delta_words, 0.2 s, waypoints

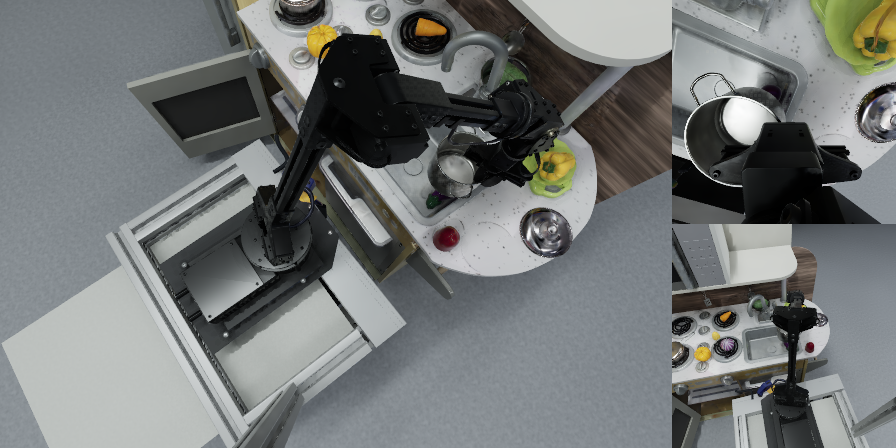R 242 538 236, -3 100 0, 84 2 -54, 4. Camera 675, 0 96 28, 100 0 0

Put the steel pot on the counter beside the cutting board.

R right 22 up 9 near 29 cw 1 tipright 1 close 4
